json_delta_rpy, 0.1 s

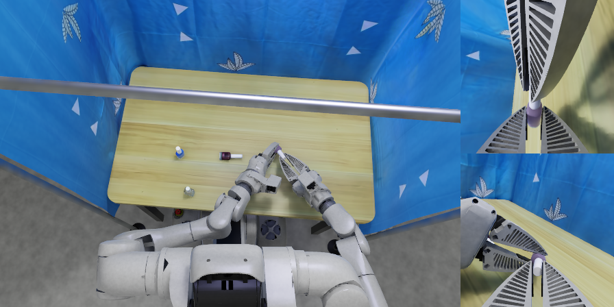R 404 -204 87, 80 46 -40, 57 -78 26, 14. L 453 -175 60, 76 -50 -42, -48 2 -88, 24. Camera -5 -8 1299, 33 0 -94, 0 -100 0

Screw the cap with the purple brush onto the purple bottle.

{"right": {"position": {"x": 0.2, "y": 0.8, "z": 1.8}, "rotation": {"roll": 0.0, "pitch": -0.3, "yaw": 0.1}, "grip": 0.08}, "left": {"grip": 0.00}}
